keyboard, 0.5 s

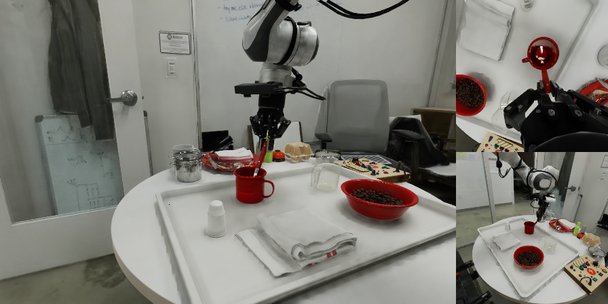R 109 170 705, -12 99 -12, -71 0 70, 17. Camera 311, 0 25 97, 100 1 0

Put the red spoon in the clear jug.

> d7 r36 w2 x17
